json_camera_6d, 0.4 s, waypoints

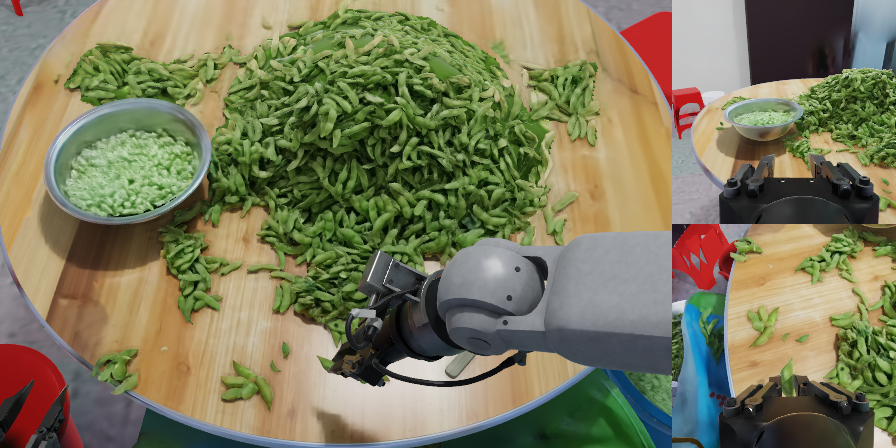R -1 175 863, -48 38 79, 32 -76 56, 13. L -307 178 735, 14 -59 79, 99 12 -9, 37. Camera 885, 0 -58 -81
{"right": {"position": [-0.001, 0.175, 0.863], "rotation": [-0.818, -0.522, -0.244, 0.320, -0.763, 0.562], "gripper": 0.013}, "left": {"position": [-0.307, 0.178, 0.735], "rotation": [0.041, -0.795, -0.605, 0.989, 0.119, -0.088], "gripper": 0.037}}

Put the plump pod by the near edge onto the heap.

{"right": {"position": [0.035, 0.047, 0.942], "rotation": [-0.847, -0.436, -0.302, 0.210, -0.798, 0.565], "gripper": 0.011}, "left": {"position": [-0.250, 0.171, 0.774], "rotation": [0.023, -0.898, -0.440, 0.996, 0.060, -0.072], "gripper": 0.022}}
